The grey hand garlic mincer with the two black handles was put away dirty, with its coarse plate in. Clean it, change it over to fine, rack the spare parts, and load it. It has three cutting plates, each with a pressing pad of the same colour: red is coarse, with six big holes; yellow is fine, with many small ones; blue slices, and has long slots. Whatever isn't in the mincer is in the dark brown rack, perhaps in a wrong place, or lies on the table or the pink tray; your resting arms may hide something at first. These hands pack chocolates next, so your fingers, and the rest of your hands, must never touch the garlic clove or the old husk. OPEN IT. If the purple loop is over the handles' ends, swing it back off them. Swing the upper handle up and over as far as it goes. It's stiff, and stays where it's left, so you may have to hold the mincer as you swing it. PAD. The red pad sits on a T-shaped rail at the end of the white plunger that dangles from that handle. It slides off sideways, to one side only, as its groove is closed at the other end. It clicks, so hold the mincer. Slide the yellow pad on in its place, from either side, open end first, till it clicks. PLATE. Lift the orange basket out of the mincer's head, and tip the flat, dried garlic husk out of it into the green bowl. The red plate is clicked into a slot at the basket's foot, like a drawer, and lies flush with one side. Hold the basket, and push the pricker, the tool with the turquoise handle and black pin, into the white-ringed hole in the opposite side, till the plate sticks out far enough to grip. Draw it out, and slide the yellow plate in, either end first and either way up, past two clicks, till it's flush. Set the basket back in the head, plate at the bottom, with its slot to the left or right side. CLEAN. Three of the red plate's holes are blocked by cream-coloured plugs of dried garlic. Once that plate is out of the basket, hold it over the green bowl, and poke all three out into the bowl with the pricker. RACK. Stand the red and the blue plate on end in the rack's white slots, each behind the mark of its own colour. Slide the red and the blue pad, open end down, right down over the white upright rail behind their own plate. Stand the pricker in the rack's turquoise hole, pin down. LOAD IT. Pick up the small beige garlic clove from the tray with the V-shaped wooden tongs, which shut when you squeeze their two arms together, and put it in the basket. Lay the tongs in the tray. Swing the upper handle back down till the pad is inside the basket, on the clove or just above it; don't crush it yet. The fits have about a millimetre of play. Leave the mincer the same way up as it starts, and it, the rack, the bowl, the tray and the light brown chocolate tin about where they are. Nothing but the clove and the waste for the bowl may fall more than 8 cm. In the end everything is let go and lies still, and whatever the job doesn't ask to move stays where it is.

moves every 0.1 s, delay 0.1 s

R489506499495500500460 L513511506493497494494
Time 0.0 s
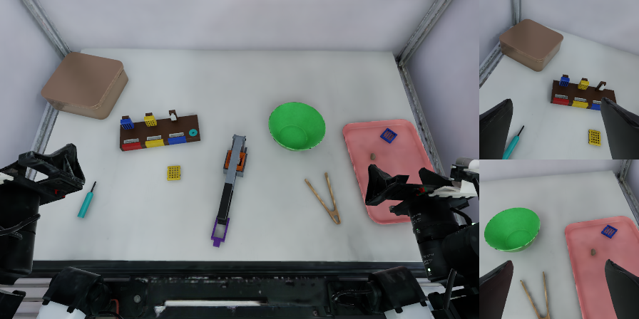C564 R575618303504507600600504495089 L417607303477504597595478523090

R478511499491500501460 L525522511486494488494
R461520497483502502472 L538533517478490481495
R460522496479509502500 L534535517474482477500
R458521495476517503500 L532536518472474472500
R457521496475521504500 L537539518471473468500
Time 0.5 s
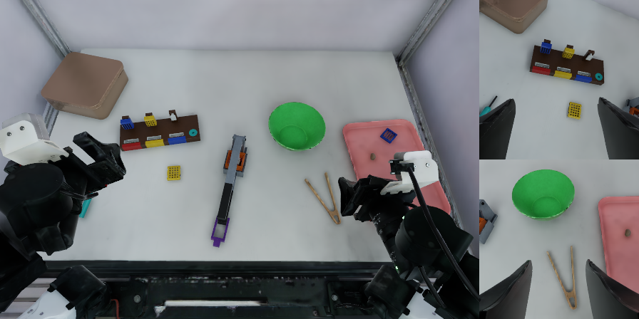C564 R555628301490530595599501510050 L433619311479534592591474531084

R451524496474522506500 L545544518469473465500
R444526494473519508500 L551548517468474463500
R438527492472516509500 L556548515466475461500
R432528490470513511500 L559546515465475461500
R428529488468511511500 L561545516463476461500
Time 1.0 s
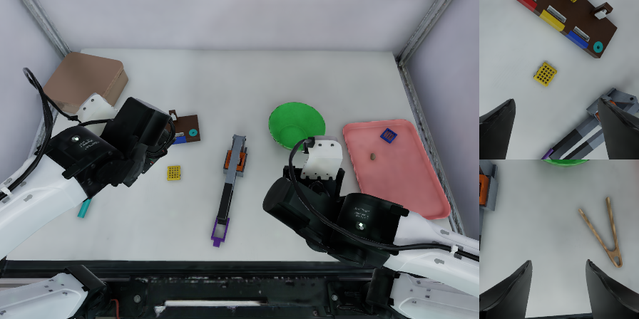C564 R531643301508565576600496493050 L452640322476577559566468568084

R424531487466509510500 L565545515462477461500
R425531484465508508500 L566543514461478461500
R427530482464507506500 L567541512460478462500
R440523482469506505500 L560532509464481466500
R453517483473505504500 L554524507468483470500
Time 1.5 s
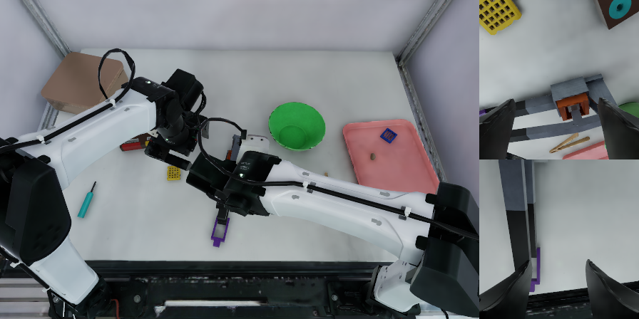C564 R501658299508590543599498485050 L475663332503599514534485593084

R476505485482504502500 L535507500478488479500
R491495489489504501500 L521493497487492486500
R501491491494503500500 L509485494493495492500
R503490494497502500500 L503484496495496495500
R502490497 L501485497496497497500
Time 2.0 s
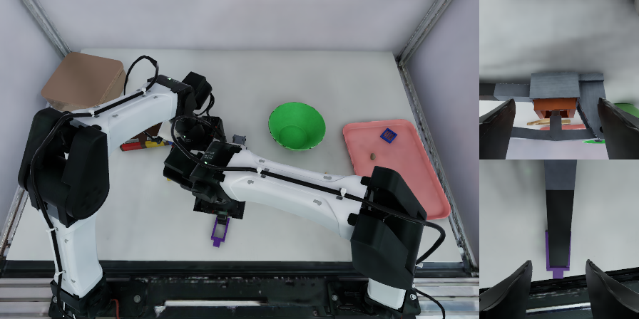C564 R491664295507597525599498483050 L486670334522597495522500597084

R502490499 L500486498497497497500
R501490500 L499488498498498498500
R501491500 L498492497
R501494500 L499493498
R501496500 L500494500
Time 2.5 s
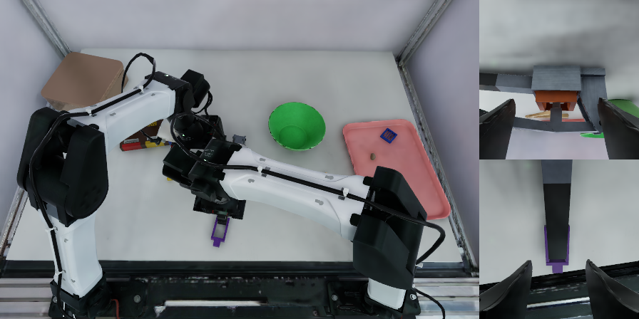C564 R491662294508597523598497482050 L486668333524597491520504598084

R500497501 L500494501
R499497501 L501495502
R499497502 L500495502
R499497502 L500497501
R499497501
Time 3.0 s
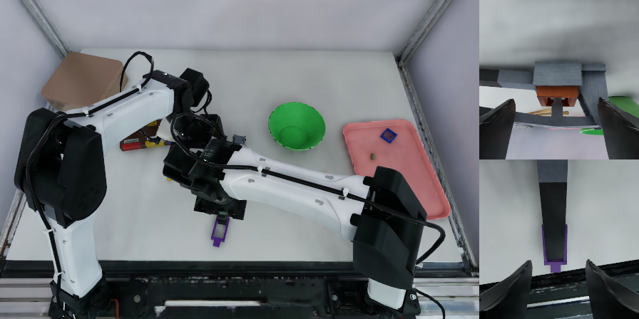C564 R492662294508597523598496482050 L486667333525597492520503598084

R499497501
R499498501
hold
hold
hold
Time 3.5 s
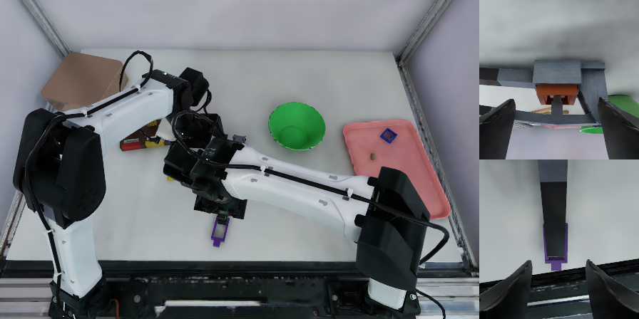C564 R492661294507597524598497481050 L486667333525597493520502598084

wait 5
L504506500501500500500
L508510499502501500500
R499507505501501501500 L509517498
R499511509502501502500 L508522497
R500513510502501502500 L508521496500500501500
R503517507 L508521496
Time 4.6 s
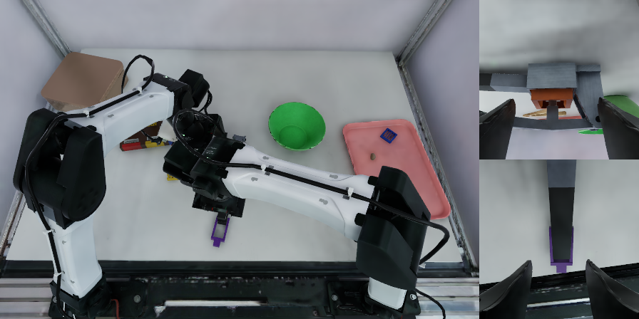C564 R490661296504597525598501480050 L487668334526596496519499598084

R504518504 L507521495
R504518502 L506521494
R505519501500499497500 L505522494498500503500
R506520500499499497500 L504523493497500503500
R507522500499499496500 L504524492497500503500
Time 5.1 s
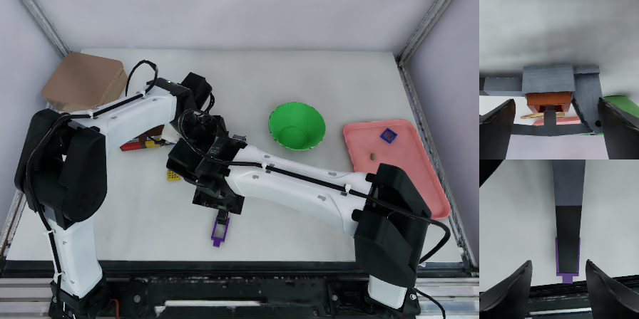C564 R489664299502596527598504479050 L489670335528596498519497598084

R507521500499498496500 L503525492497501503500
R507519499499498496500 L503523492496501503500
R508518498498498495500 L502522492496501503500
R508517498498499495500 L502521492496501504500
R508516497498499495500 L502521492496501504500
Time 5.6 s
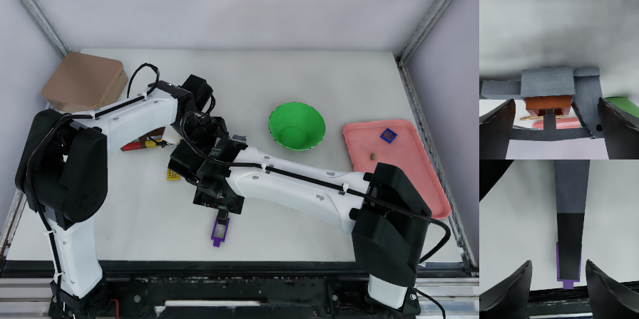C564 R489665299501596527598505480050 L489671335528596499519496598084

R508516497498499495500 L502521492496501504500
R508516497498499495500 L501521492496501504500
R507515497498499495500 L501519493496500503500
R505512498499499496500 L499512495497500502500
R503507499 L499504498
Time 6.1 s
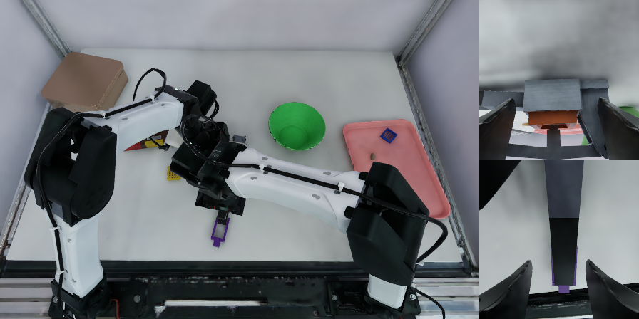C564 R491668299503597526598502480050 L490676333526596496520499598084

R502502500
hold
hold
hold
hold
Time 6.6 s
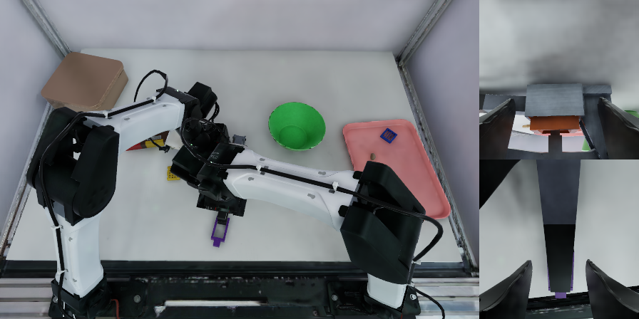C564 R491670299505596526598500481050 L490677333526597495520500598084

hold
hold
hold
hold
R499498500
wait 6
R500498500500501500464 L500499500500500500460
R500498500500501500464 L500499500500500500460
R500498500500501500475 L500499500500500500472
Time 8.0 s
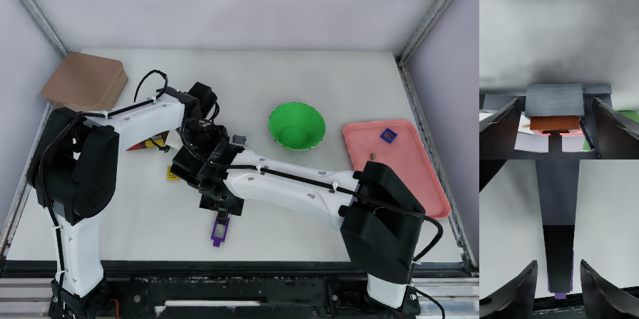C564 R491670299505596526598500481020 L490677333526597495520500598058

R500498500500500500494 L500499501501500500487
R500498500500500500494 L500499501501500500487
R500498500500500500494 L500499501501500500487
R500499500500500500504
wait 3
R502478499504500498500
R504458498508500496500
R505437505513500496500
R508423512518500495500
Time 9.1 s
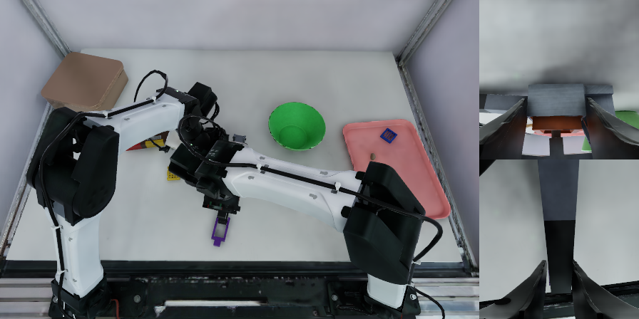C564 R491665299507596527598499480020 L490677333526597495519500598058

R512417523521501496500
R515418532522501496500
R516424540522501496500
R516428547522501496500
R517436553521501496500
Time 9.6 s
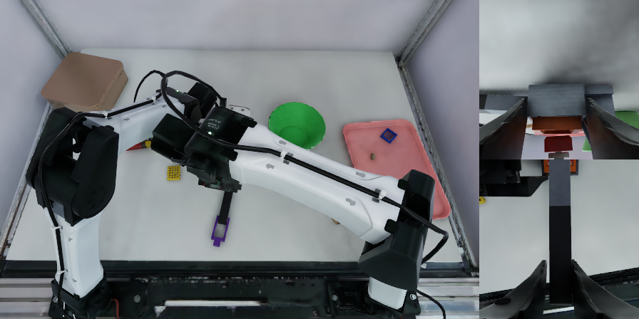C564 R493638308510588547598500480020 L490677332525597495520500598058

R517446557519500494500
R515463555517500493500
R513471553516500493500
R512475551516500494500
R509480542514500494500
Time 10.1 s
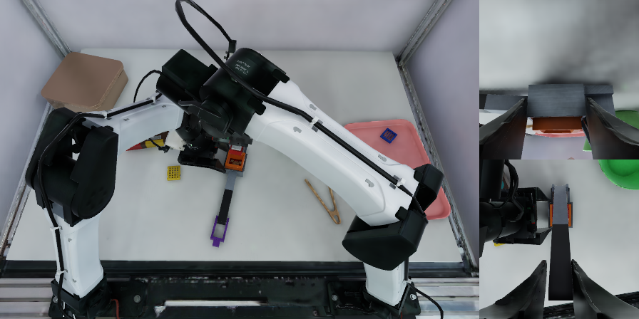C564 R498621325511579561598501480020 L490676332525597495520500598058

R510482546515501494500
R511484551517501494500
R513483560519501494500
R512485553517502494500
R512489555517502494500
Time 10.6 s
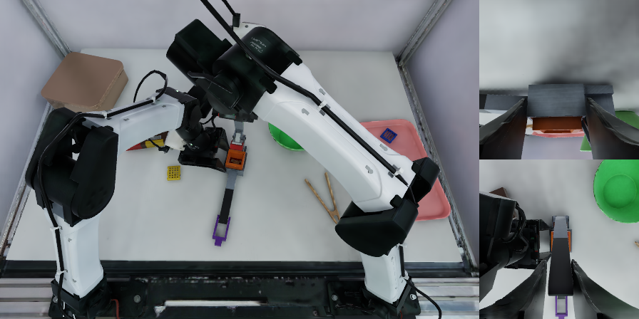C564 R500616337511573568598502482020 L490676333525597496518500598058

R511492557517503493500
R513494564519503493500
R511496554517503494500
R511501555516503494500
R511505555516503493500
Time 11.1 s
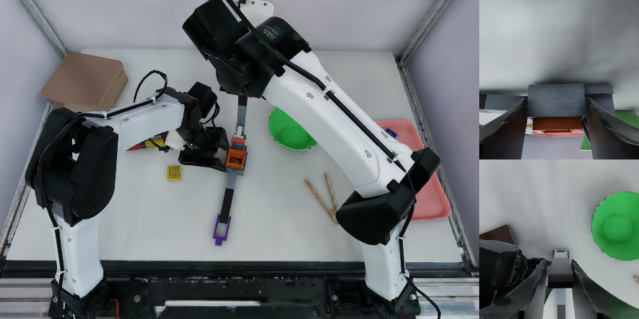C564 R503615352513563576598502482020 L490676333525597496518499598058

R513508559516503494500
R511507550514503494500
R511511548514503494500
R511515550514503494500
R513520556516503494500
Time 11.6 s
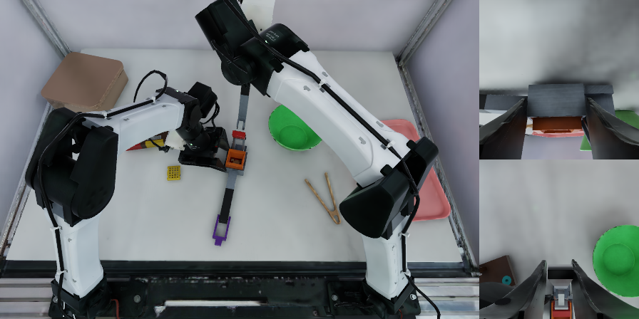C564 R506617365515554583598502482020 L490676333525597496518499598058

R511516546513502495500
R511520545513502494500
R511524545513502494500
R511528548514502494500
R511525543513503494500
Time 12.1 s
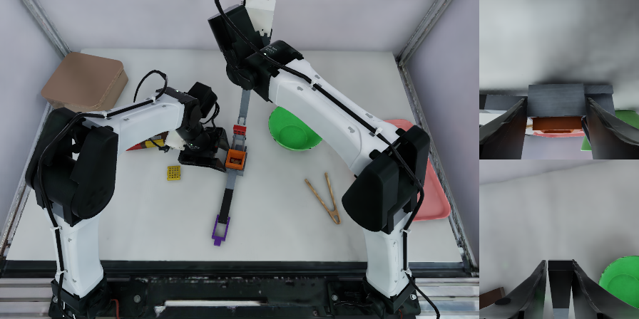C564 R508624378516544588598502482020 L490676333525597496519499598058

R510523537512502495500
R509519531511502495500
R509517527511502496500
R509516526510503496500
R509514524509503497500
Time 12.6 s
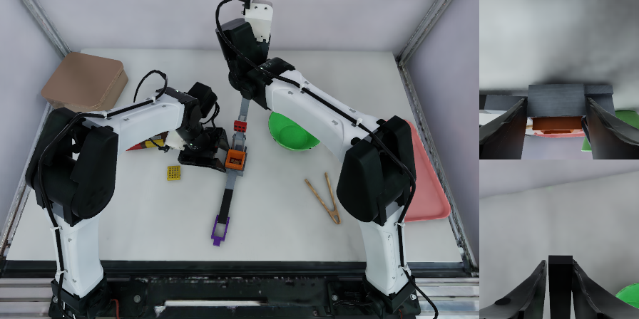C564 R509632386517536592598500482020 L490676333525597496519499598058

R508510521508503497500
R508508518508502498500
R509507517508502498500
R509508518508503499500
R509509518508503499500
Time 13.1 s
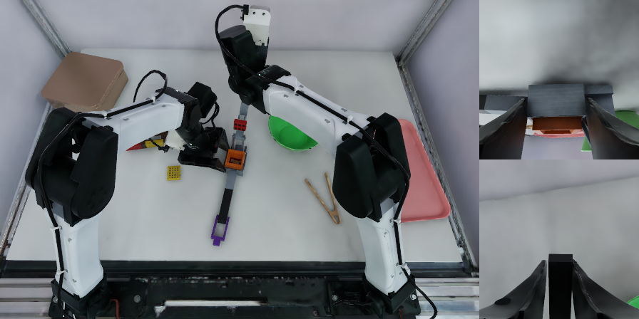C564 R509635389517533593598499482020 L490676333525597496519499598058

R510509518508503499500
R510507516507503499500
R510506515507503499500
R511506514506503499500 L501499499
R511506514506503499500 L501499498
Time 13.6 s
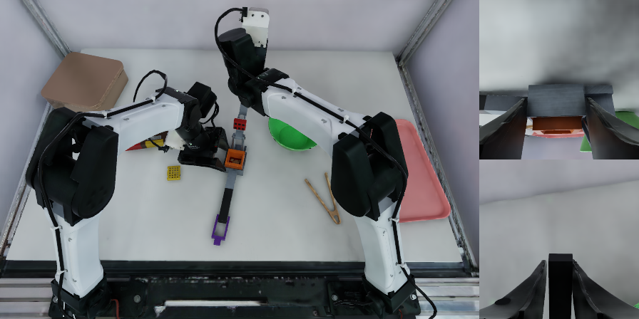C564 R509636390517530594598499483020 L490677333525597496518499598058

R511506513505504499500 L501499498
R511506513505504499500 L501499498
R511506513505504499500 L501499498
R511506513505504499500 L501499498
R511505512505504500500 L501499498
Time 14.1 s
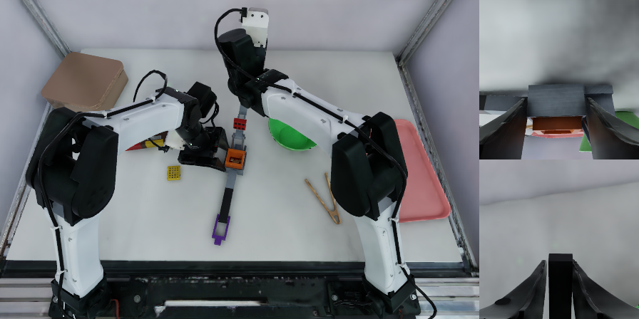C564 R509637391517530594599499483020 L490677333525597496518499598058

R512505511504504500500 L501499498
R512505511504504500500 L501499498
R512505511504504500500 L501499498500502500514
R512505511504504500500 L501499498499502500512
R512505511504504500500 L501499498499501500510
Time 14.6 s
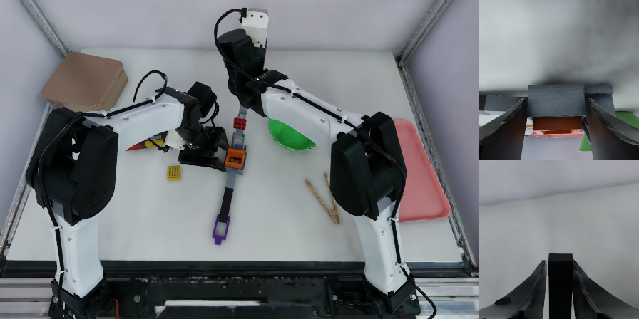C564 R510637392518529594598499481020 L490676333525597496519499598069

R506503507503502500500
R498499502 L499502496
R495496500 L499503495
R495495499502499500514 L498503496497499501520
R495495499502499500512 L497503496497499501520
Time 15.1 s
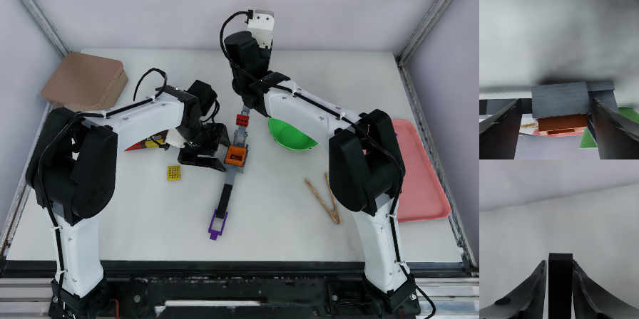C564 R513639394522527594598498478022 L490676334525597497520498598075

R495497499501499501531 L498503497498499501515
R493500498499498502522 L500502501
R493502497499497502516 L501502503
R494502498499498502500 L501502503
R496503498498498502500 L501502504
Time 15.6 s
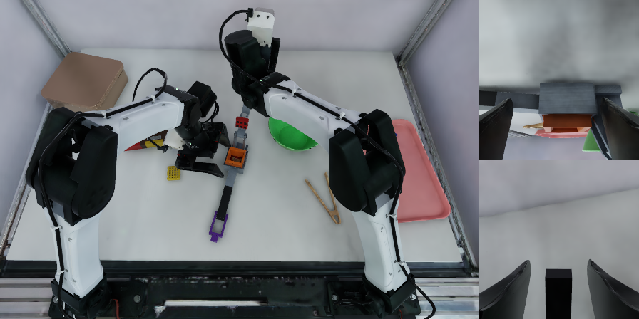C564 R514638394523524594597498477053 L489676332524597494520501598089

R496501499 L501502504
R497501499 L501502504
R497501499 L499491504
L496480504
R497495489 L492465505
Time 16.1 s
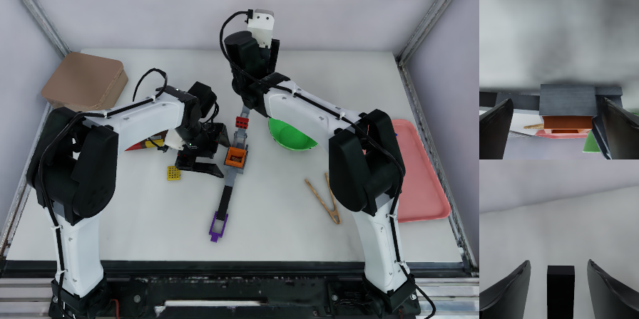C564 R513639394521526594598498478053 L489676332524597494520501598089

R495491479 L489452504
R493487466 L484450504503502499460
R489476455 L479452504505504499460
R492466457505501501500 L464457508513514501470
R498463463505503502500 L451461513520523503500
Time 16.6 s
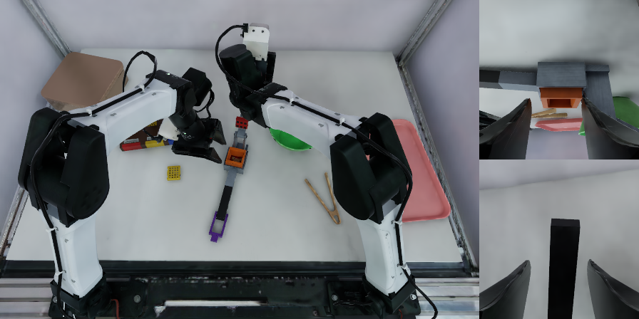C564 R510642385519531593598496482053 L486667334524597494521500598050

R517472474502506501505 L437465519527532507500
R533483480498508500505 L428469521530537511500
R548493477493509499500 L443479515525531511500
R556496474490509498500 L461487510519524510500
R568497471487510499500 L480493505513516507500
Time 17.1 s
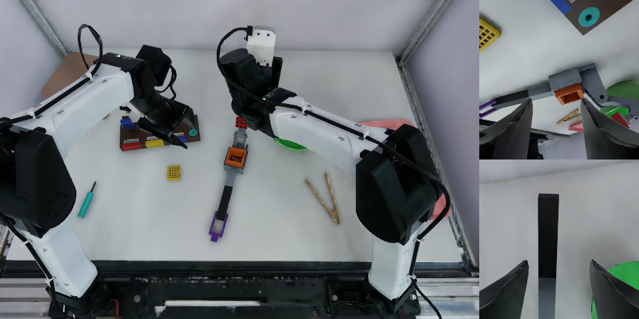C564 R515637375521533592598496479058 L466657340521597511549480585049

R572498468485510500500 L489494503509510505500
R574505466482509502500 L488492504509507504500
R573512465480509503500 L486490506509506504500
R555514472483507502500 L468490512515514509500
R537513478486504501500 L449488518522523514500
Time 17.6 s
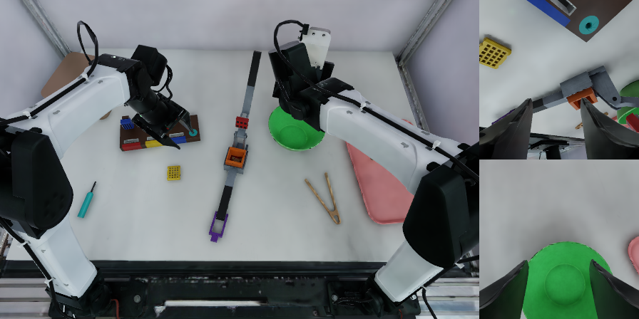C564 R543637366532550580594493467058 L464658340519597513561478576049

R516509485491501501500 L445488520523523516500
R504505488495499500500 L449487520521521515500
R503501491 L468487516517516512500
R504498493 L481489511512511508500
R511498493498501500500 L488490507509506506500
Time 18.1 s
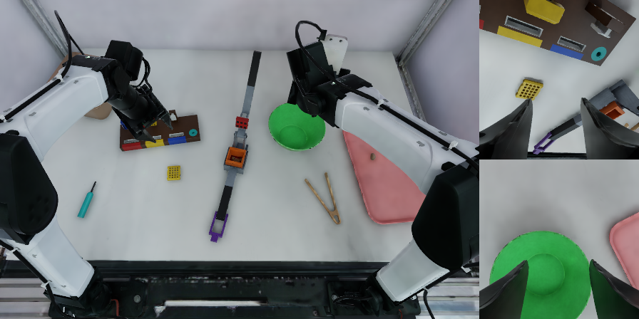C564 R549641362534558574593490465058 L450658345512596524578476558049

R516498492497502501500 L490489506508504505500
R537506487491506504500 L482490509511506507500
R558516483486509506500 L474490512513510510500
R569523480482511508500 L453495519517518518500
R566527479481511509500 L436501526520525525500
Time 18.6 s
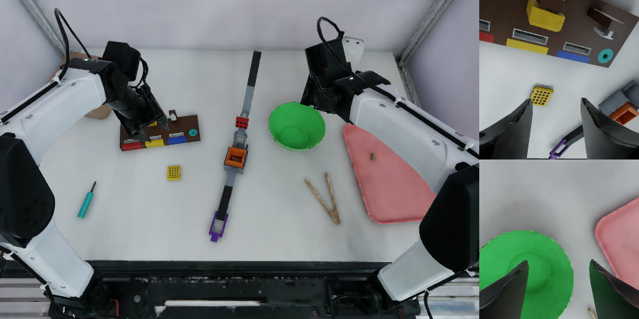C564 R561643360536565567591491460058 L446658345509595529585478548049

R539520483486506508500 L431506526519527529500
R517513488490501505500 L435507527518527529500
R500508493494498503500 L457498524515520522500
R496505497497498502500 L475491520513513514500
R499503499 L487487515510507508500
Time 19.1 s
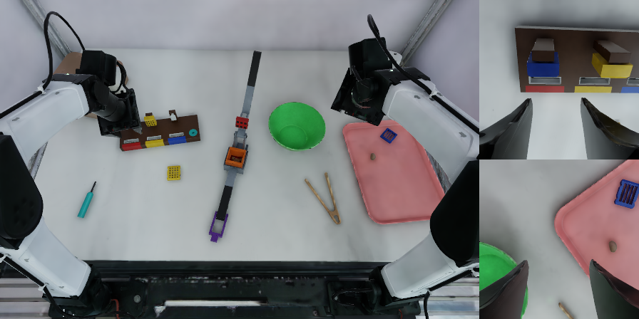C564 R576648355536577553587492452058 L426664350495591541598496520049

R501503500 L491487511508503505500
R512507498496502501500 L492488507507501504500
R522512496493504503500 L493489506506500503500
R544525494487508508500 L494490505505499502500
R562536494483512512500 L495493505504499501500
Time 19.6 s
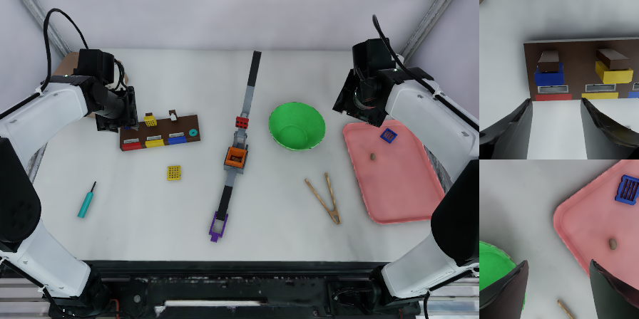C564 R578650354534579550587494451058 L425662353493588546599500515049

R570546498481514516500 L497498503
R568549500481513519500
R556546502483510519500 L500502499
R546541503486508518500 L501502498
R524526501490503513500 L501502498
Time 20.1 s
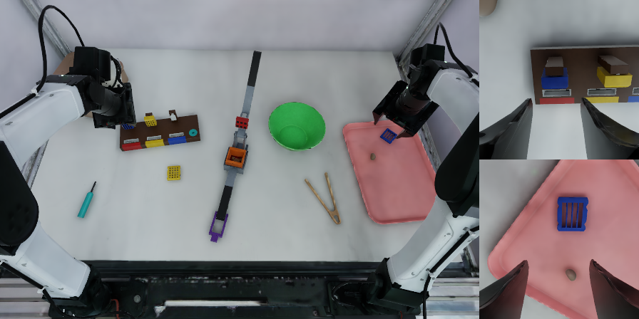C564 R608667354526593525572498431058 L423660354492587549599501516049

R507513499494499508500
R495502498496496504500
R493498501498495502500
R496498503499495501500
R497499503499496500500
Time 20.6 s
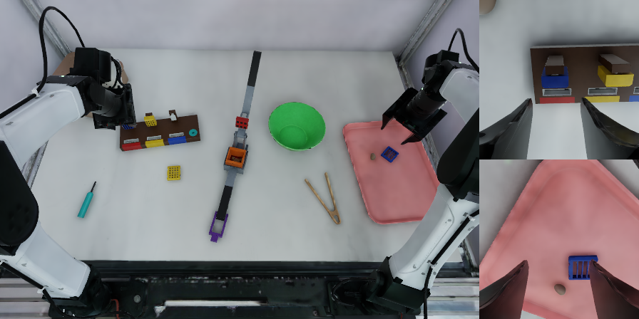C564 R613672353518597518569500428058 L423661354492587549599501516049

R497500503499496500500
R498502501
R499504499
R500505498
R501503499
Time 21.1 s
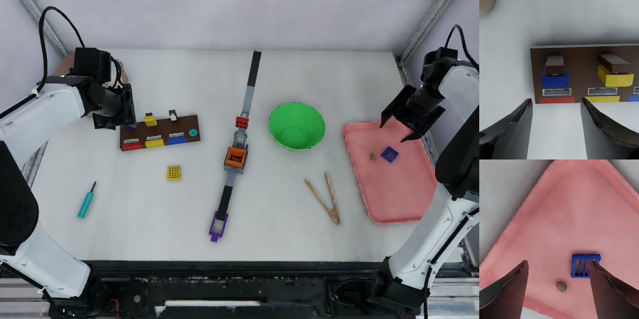C564 R612671354517597518572500431058 L423661354492587549599501516049

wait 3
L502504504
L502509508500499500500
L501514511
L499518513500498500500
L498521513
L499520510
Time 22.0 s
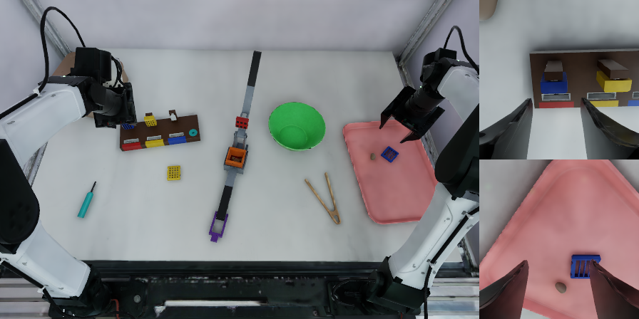C564 R612671354517597517572500431058 L423662355492586550599500516049

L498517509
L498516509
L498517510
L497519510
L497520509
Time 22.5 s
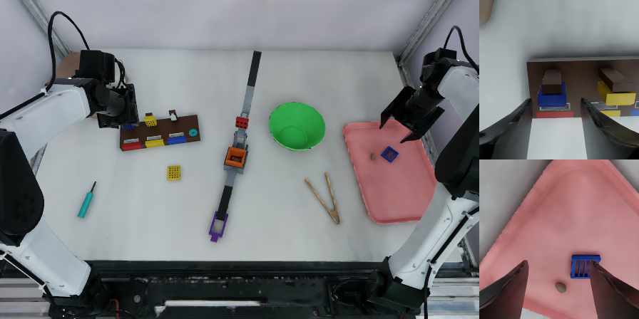C564 R612671354517597517572500431058 L424665357492586550599500516049

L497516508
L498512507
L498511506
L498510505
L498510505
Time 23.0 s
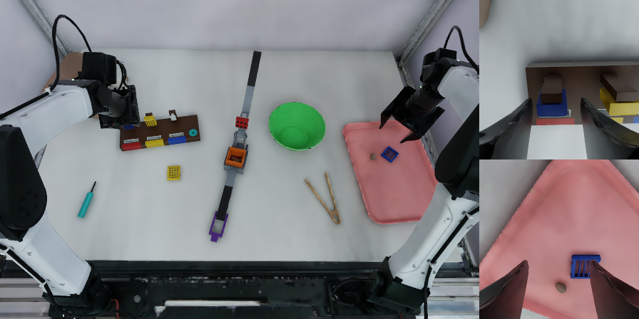C564 R612671354517597517572500431058 L423667358492586550599500516049

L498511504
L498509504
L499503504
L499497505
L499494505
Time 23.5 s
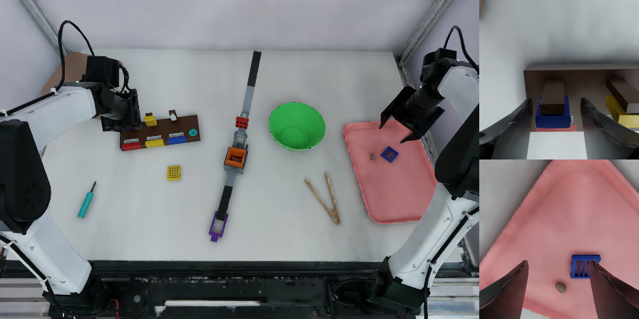C564 R612671354517597517572500431058 L423671358491588547599501517049

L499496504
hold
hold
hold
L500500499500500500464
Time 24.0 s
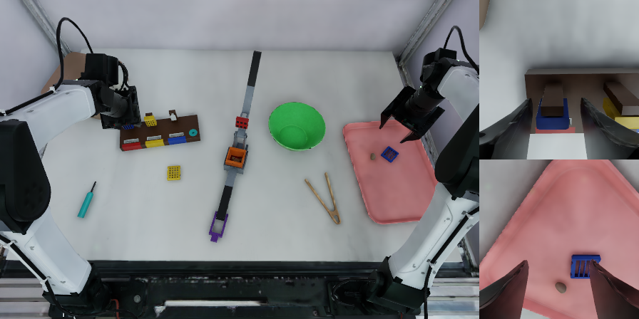C564 R612671354517597517572500431058 L423670359491587549599500517049

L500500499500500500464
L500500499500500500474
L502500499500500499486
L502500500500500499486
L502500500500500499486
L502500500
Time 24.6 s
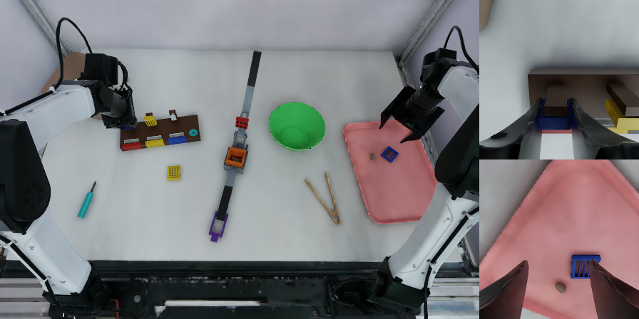C564 R612671354517597517572500431058 L422670359490587549598501518027

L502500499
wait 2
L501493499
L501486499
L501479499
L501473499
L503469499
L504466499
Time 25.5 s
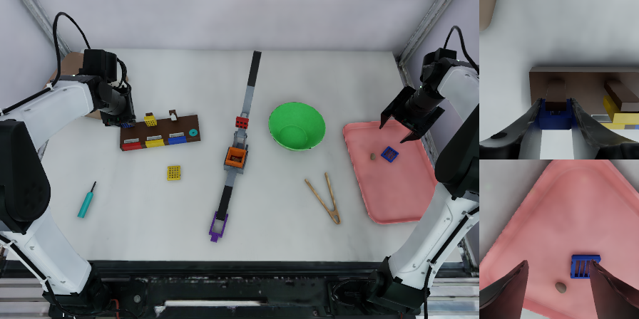C564 R612671354517597517572500431058 L422667360490588547598501518027

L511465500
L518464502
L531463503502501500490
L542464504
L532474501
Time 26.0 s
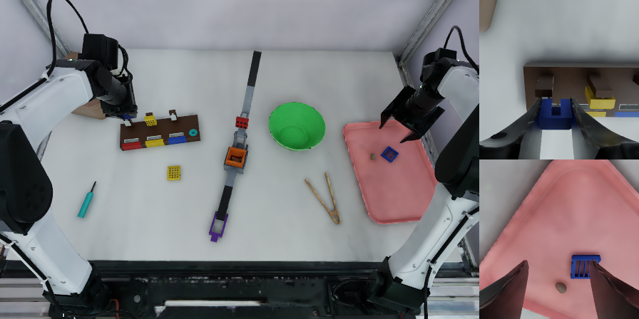C564 R612671354517597517572500431058 L428658362492587548598500518027

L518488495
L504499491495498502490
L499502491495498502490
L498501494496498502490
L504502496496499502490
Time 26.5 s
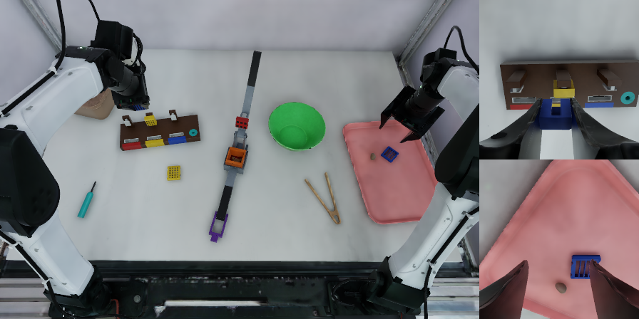C564 R612671354517597518572500431058 L435652363494586550599498517027

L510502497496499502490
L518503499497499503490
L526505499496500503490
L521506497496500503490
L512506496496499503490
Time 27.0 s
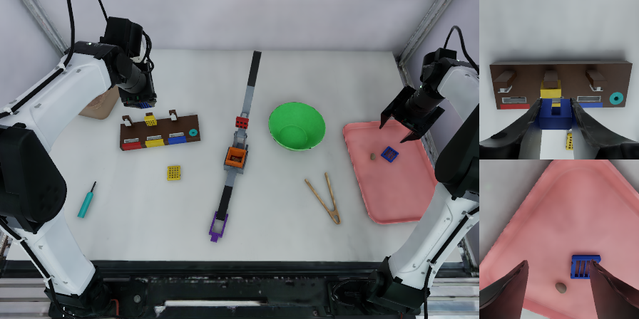C564 R612671354517597518572500431058 L441652364494586550599497517027

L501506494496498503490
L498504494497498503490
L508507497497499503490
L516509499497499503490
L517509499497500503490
